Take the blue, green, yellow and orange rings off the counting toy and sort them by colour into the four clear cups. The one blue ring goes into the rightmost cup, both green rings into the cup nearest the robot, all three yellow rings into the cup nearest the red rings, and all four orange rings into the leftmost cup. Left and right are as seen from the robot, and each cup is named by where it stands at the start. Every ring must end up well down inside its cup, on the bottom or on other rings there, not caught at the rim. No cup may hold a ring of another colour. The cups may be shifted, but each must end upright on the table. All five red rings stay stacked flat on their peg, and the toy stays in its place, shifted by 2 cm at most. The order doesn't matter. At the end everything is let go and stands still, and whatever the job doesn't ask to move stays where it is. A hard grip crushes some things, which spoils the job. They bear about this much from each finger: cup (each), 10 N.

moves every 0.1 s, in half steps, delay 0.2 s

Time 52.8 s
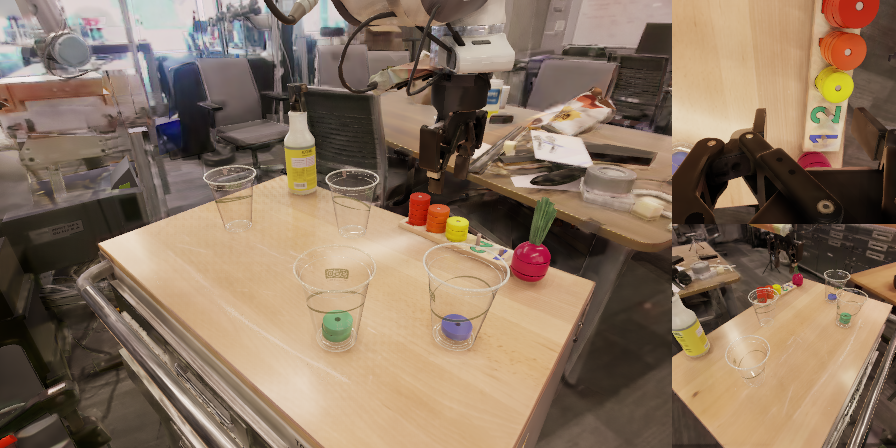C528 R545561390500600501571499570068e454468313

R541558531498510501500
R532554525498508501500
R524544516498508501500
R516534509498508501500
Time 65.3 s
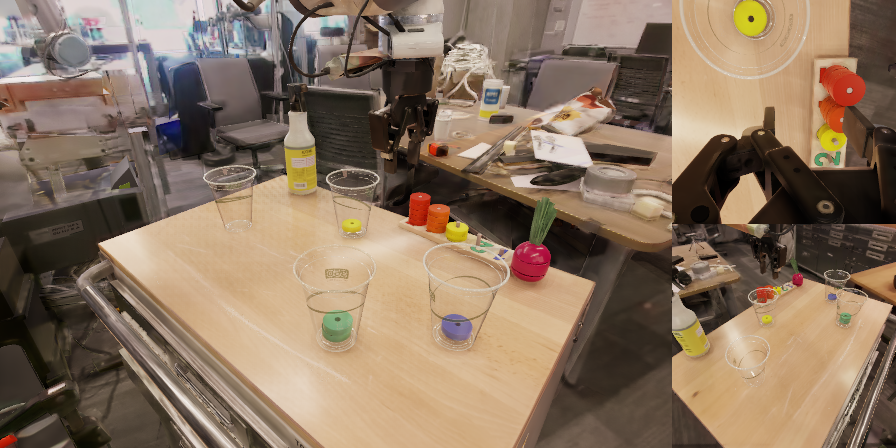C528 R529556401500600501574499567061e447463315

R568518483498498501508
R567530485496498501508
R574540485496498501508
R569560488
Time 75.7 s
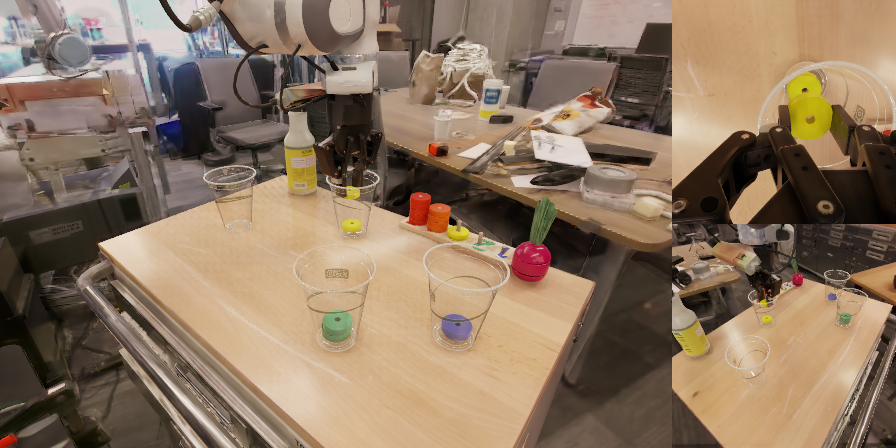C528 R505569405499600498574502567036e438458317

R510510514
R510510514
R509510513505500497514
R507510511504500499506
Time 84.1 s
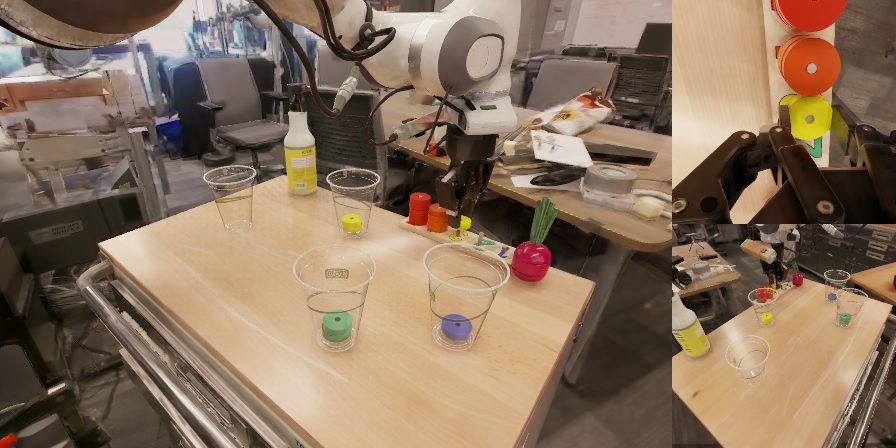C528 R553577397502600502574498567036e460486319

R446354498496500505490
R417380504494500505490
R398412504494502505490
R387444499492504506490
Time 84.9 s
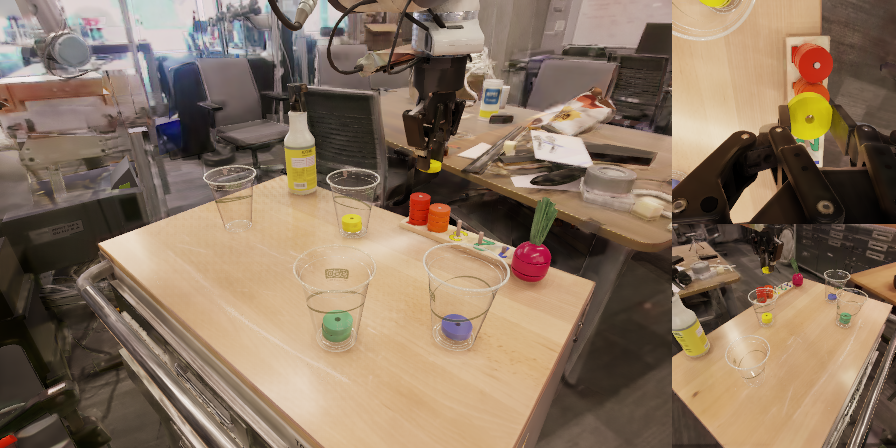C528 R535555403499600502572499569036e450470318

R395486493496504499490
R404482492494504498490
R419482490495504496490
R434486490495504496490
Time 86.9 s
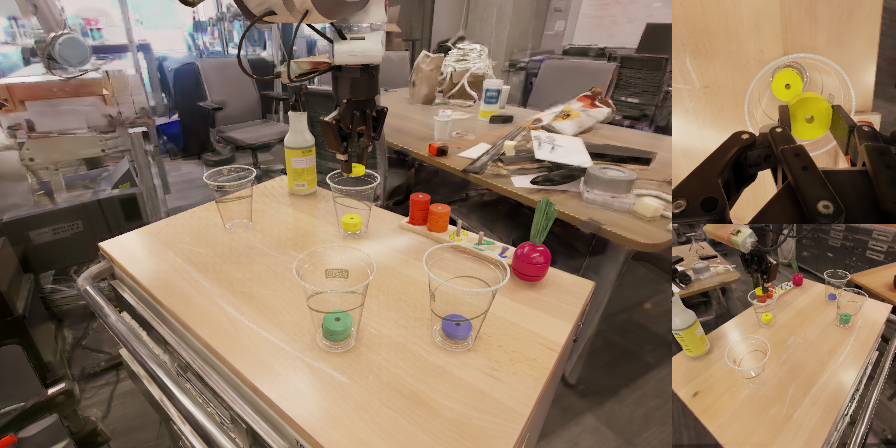C528 R507557407499600500573500568036e436455315

R497494497
hold
R504504499
R504506499
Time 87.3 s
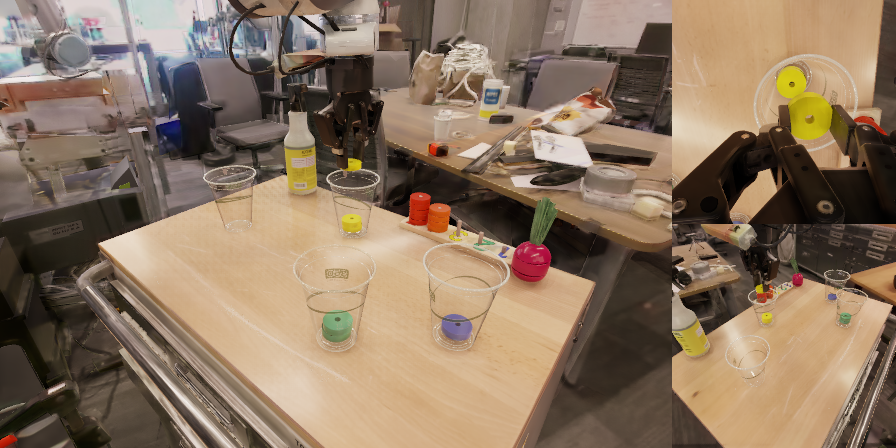C528 R505555407500600500574500568036e436454314

R503504503
R503502505
R501502504
R503502505
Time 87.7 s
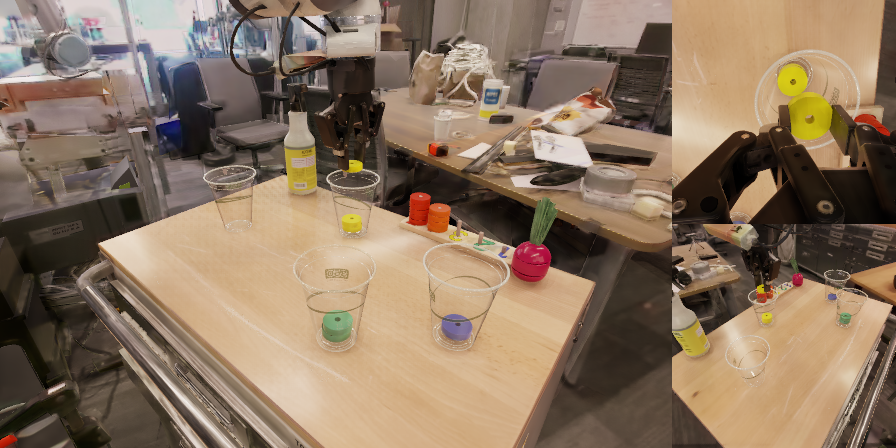C528 R506556406500600500574500568036e436454314

R503502505
R503502503
R503528505
R505552506
R505572504
R503584503
R501572502
R501556502
R499532502
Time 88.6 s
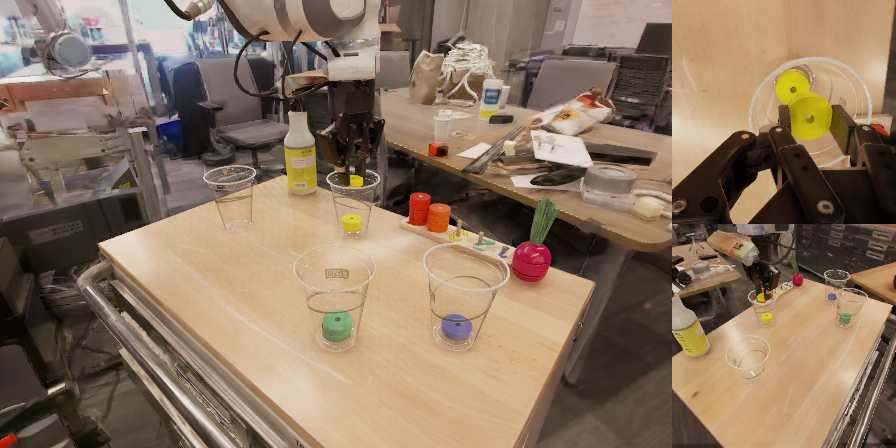C528 R506567406500600500574500568036e437457317

R499514502
hold
hold
R498500499499498502514
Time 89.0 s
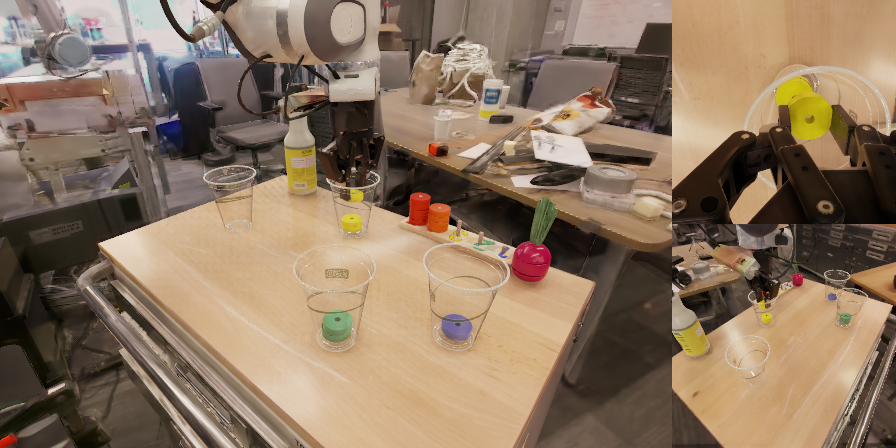C528 R507570407501600500574500568036e438459318

R498500499499498502507
R498500499499498502507
hold
hold
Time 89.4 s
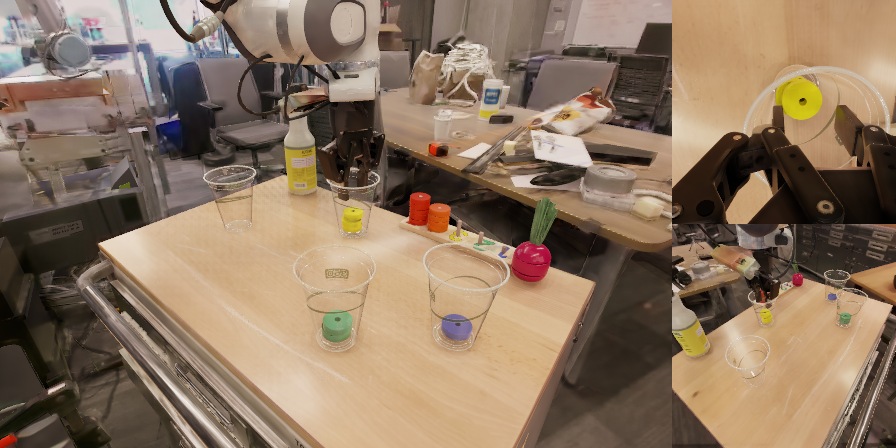C528 R506570407501600500574500568042e438459318

hold
hold
hold
hold
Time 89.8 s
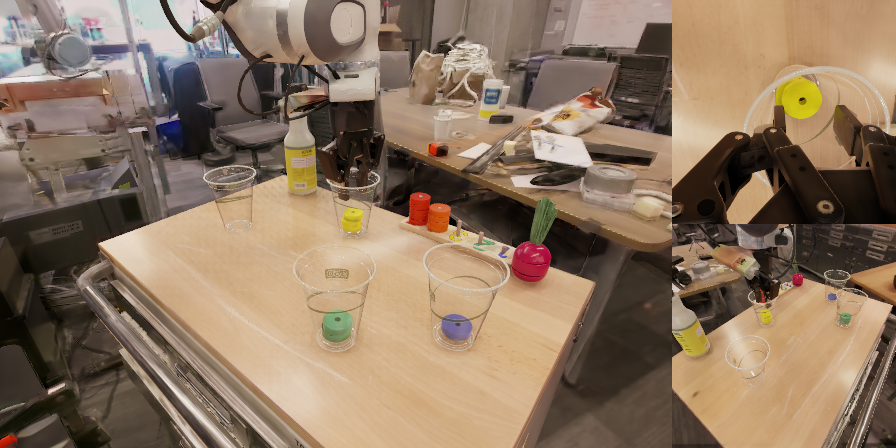C528 R506570407501600500573500568042e438459318

hold
hold
R500484500
R499468502
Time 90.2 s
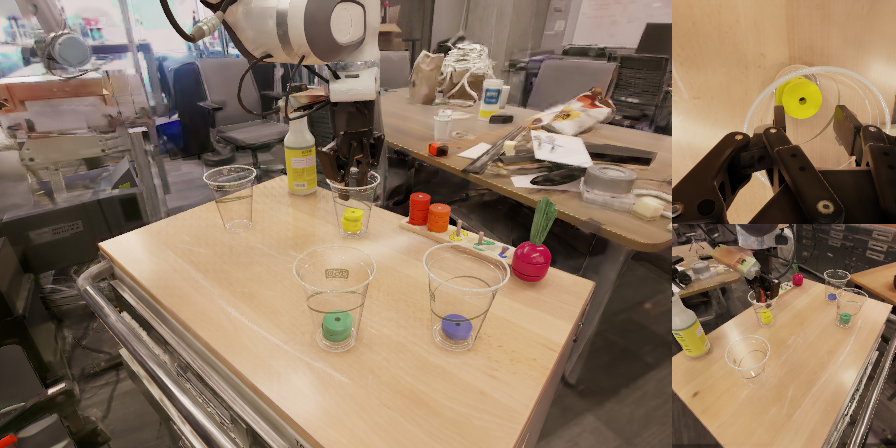C528 R506570406500600500573500568042e438459318

R501440502
R499416502
R526416496502502501507
R553426491502502501507
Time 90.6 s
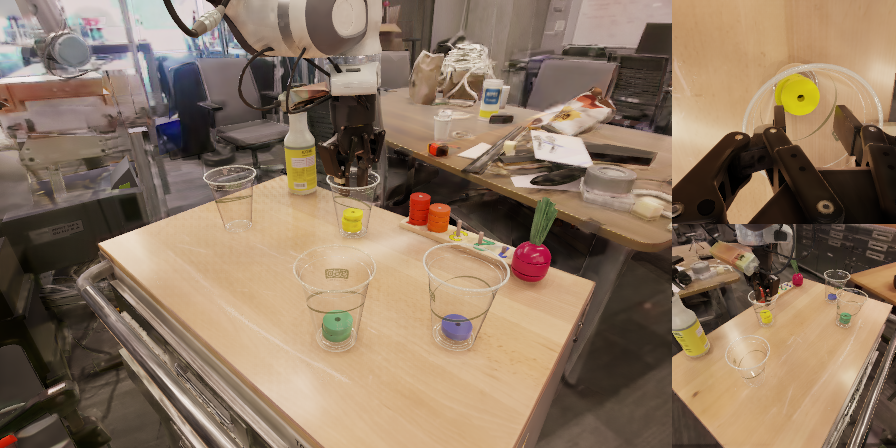C528 R507564407500600499573500568043e438458317

R571444486
R588470487500502500507
R595488491500500500507
R601502498500500500505
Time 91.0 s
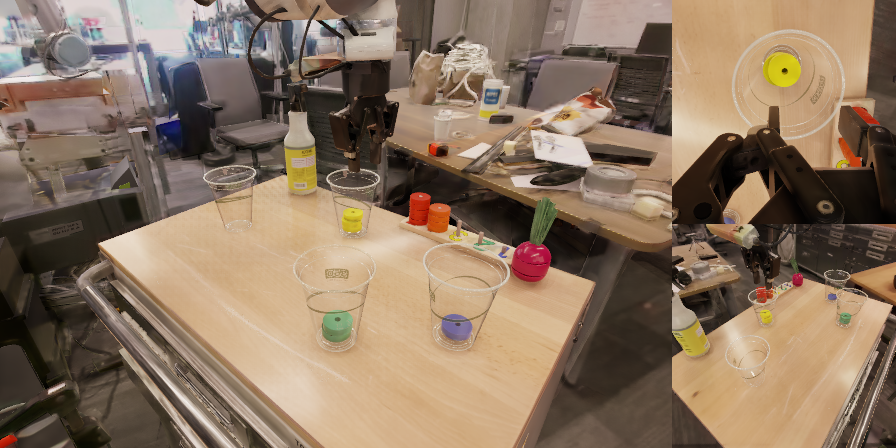C528 R515555405500600500573500568051e440458316

R578510505
R579518508498500499509
R583522509498500499509
R594524508499500498507
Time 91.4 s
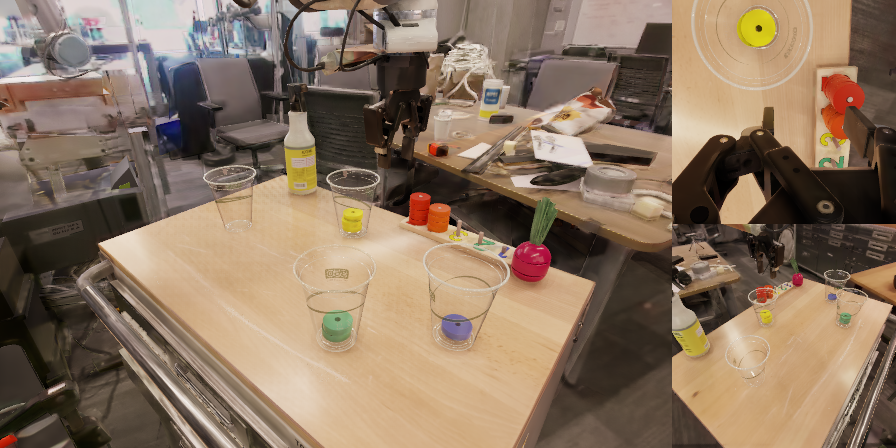C528 R528555402499600500573501568063e447465316

R592544507
R581562508
R564572509
R548564513
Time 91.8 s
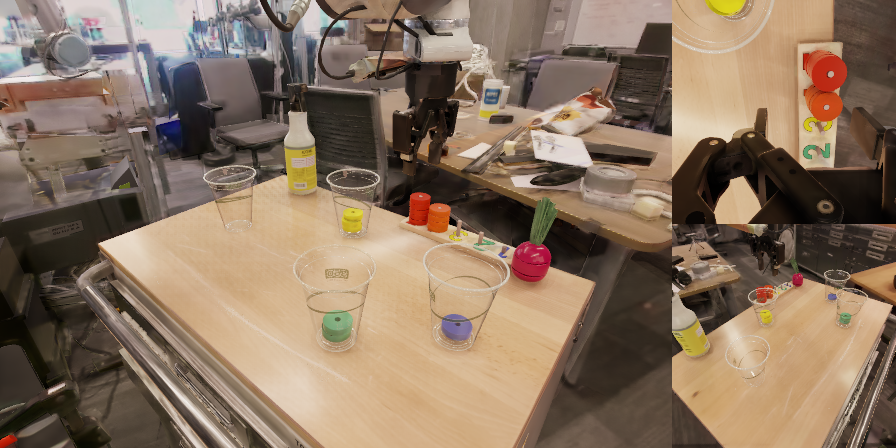C528 R539561401499600500573501568066e453474319

R531554514
R521544515
R515534513
R513528512
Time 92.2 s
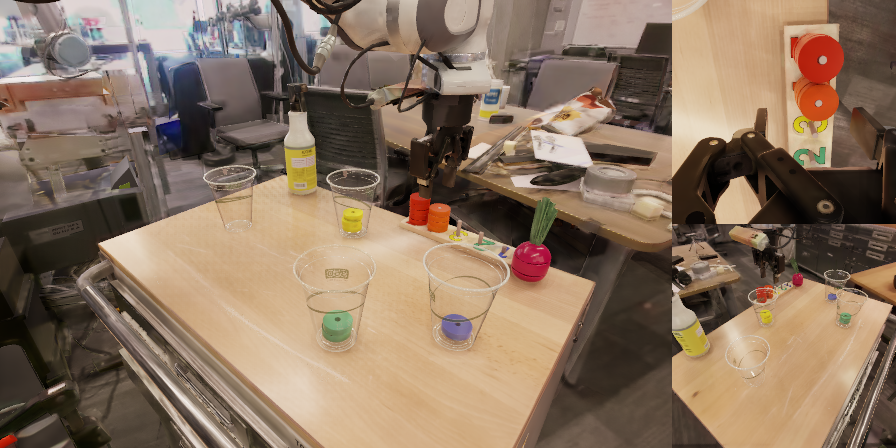C528 R543569401498600500573502568066e456481320

R514524510
R514522510
R514522510
R515522511
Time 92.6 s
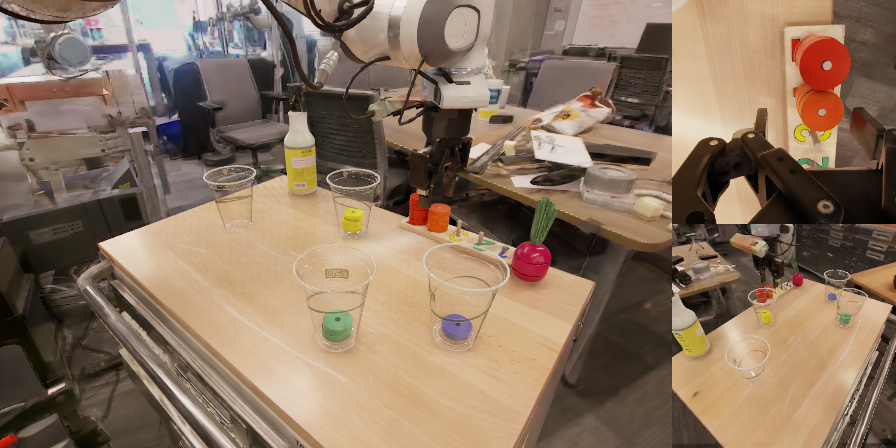C528 R542573401497600499573503568066e457484321

R515524511502500494500
R515518511502500494500
R515512513504502495500
R517508514504502493500
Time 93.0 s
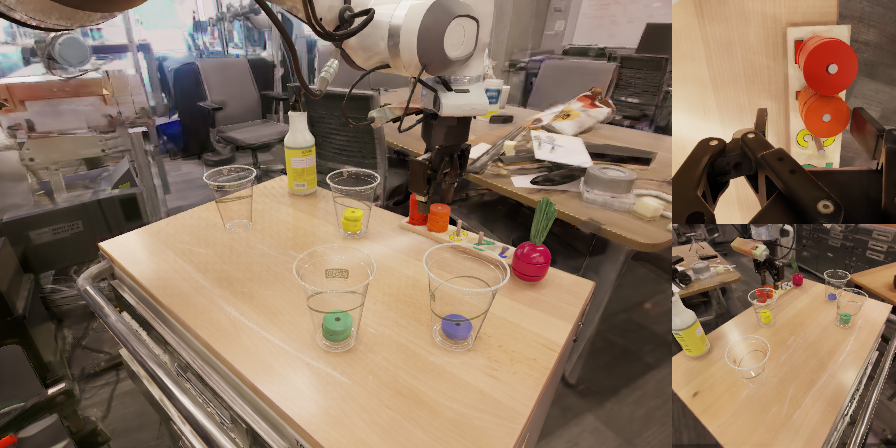C528 R542576401497600498573503568066e458485321

R515504513504502493500
R515504511502500492500
R514504510502500494500
R510504507
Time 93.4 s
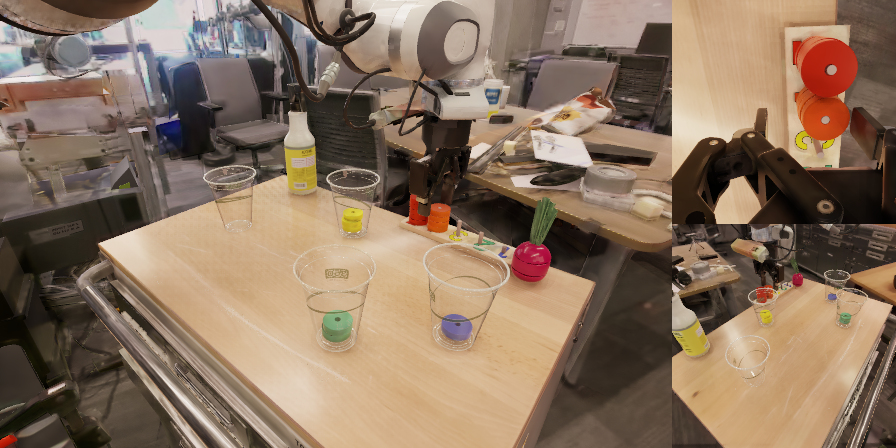C528 R543576402498600500573502568066e458486321

R508504507
R505502506
hold
hold
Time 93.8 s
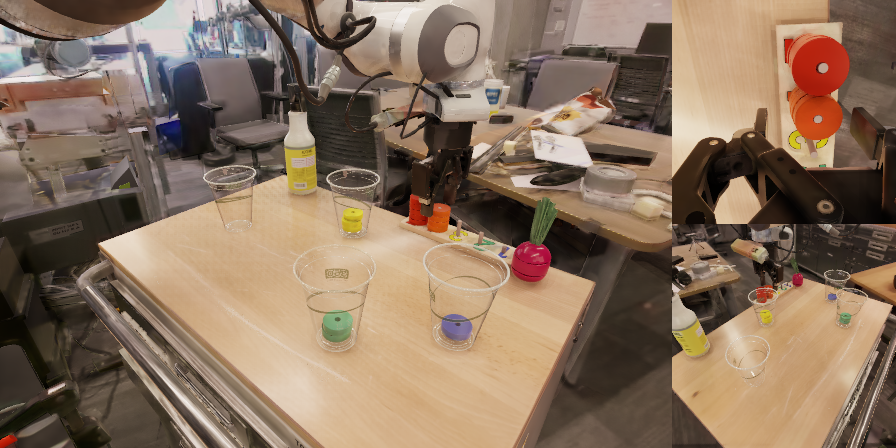C528 R544577403499600500573501568066e458487322

hold
hold
hold
hold
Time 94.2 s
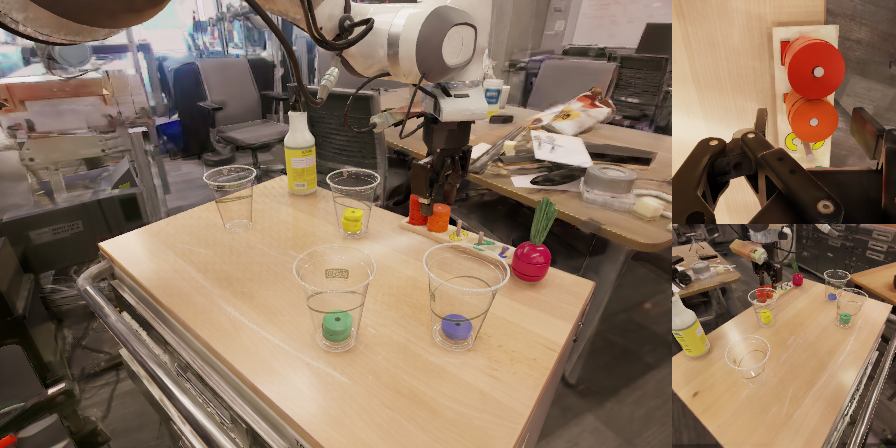C528 R544576403500600500573500568066e458487322

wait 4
R499500498500502500462
R499500498500502500462
R499500498500502500465
R499500498500502500475
R499500498500502500483
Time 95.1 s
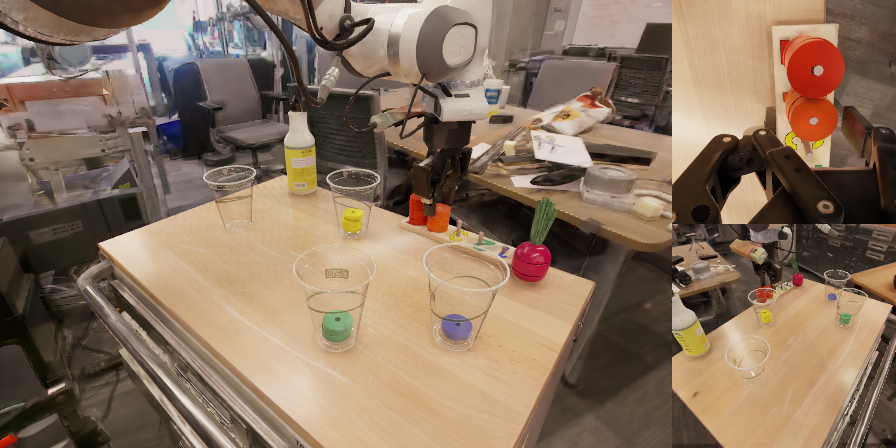C528 R544576403500600500573500568045e458487322

R499500498500502500492
R499500498500502500493
R499500498500502500493
hold
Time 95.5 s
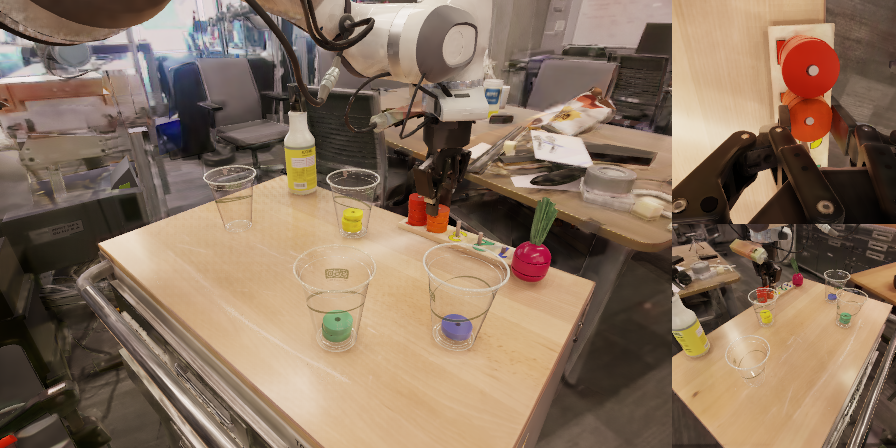C528 R544576403500600500573500568036e458487322

hold
hold
hold
R497492497
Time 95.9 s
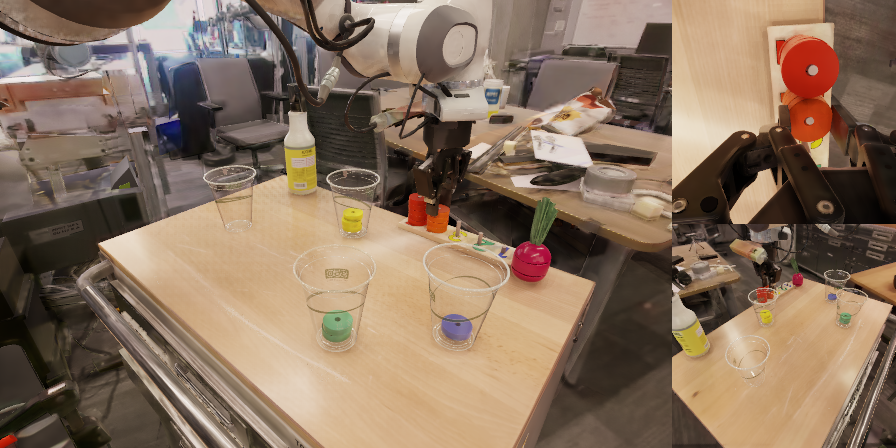C528 R544576403500600500574500568036e458487322

R497486497
R497478497
R497470497
R495444496
R493422496
R470392495
